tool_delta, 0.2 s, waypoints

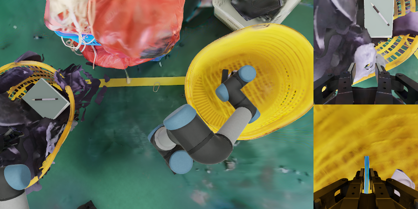R 411 1384 254, 0 100 -1, 13 1 99, 9. L -561 1005 -29, 14 98 15, 66 -20 72, 35. Camera 1460, 0 99 11, 100 0 0

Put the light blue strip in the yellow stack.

R500500500500500500533 L500500500500500500499
